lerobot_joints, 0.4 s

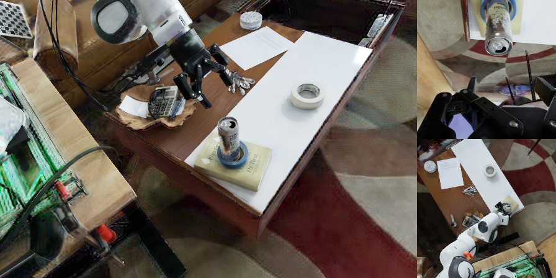R joints 45 59 -37 -138 57 190 41, 441 -204 275, 14 -61 -78, 97 25 -2, 87. Camera 153 -582 725, 32 52 -79, 77 -63 -10
{"j1.pos": 44.7, "j2.pos": 58.9, "j3.pos": -37.2, "j4.pos": -138.4, "j5.pos": 56.5, "j6.pos": 189.6, "j7.pos": 40.5, "grip.pos": 99}

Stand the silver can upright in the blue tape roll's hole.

{"done": true}
